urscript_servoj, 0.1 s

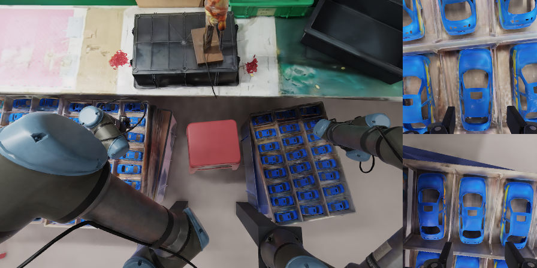R joints -116 -150 -101 -19 91 46, 480 -606 -259, 1 -1 -100, -95 -30 0, 59. L joints -49 -129 -123 -20 90 -43, 453 436 -150, 0 0 -100, 99 -11 0, 59. Camera 292 58 758, 18 2 -98, 1 -100 -2
servoj([-2.0240, -2.6222, -1.7578, -0.3260, 1.5927, 0.8081]) # right
rq_move(83) # right
servoj([-0.8587, -2.2602, -2.1441, -0.3420, 1.5635, -0.7570]) # left
rq_move(82) # left

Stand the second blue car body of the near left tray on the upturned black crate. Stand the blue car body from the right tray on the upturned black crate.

servoj([-2.0301, -2.7343, -1.6546, -0.3312, 1.5960, 0.8417]) # right
rq_move(82) # right
